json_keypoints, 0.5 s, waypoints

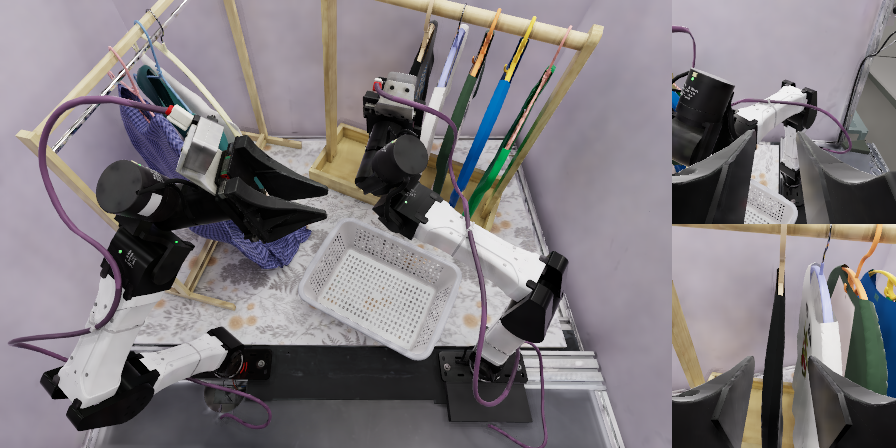R 364 -76 500, 93 -30 20, -31 -95 4, 45. L 87 65 589, 3 -96 28, -100 -1 8, 35. Camera -177 31 961, 52 2 -85, 2 -100 -1
{"right": {"points": [252.4, -39.8, 475.8, 374.6, -45.0, 498.2, 354.4, -106.3, 501.0]}, "left": {"points": [82.7, 179.9, 556.0, 59.3, 64.4, 591.3, 113.9, 65.0, 587.0]}}

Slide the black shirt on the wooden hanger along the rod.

{"right": {"points": [247.4, -41.7, 488.3, 368.8, -52.1, 512.4, 346.4, -112.6, 512.8]}, "left": {"points": [77.7, 180.6, 571.7, 44.6, 68.1, 609.0, 98.8, 65.5, 609.6]}}
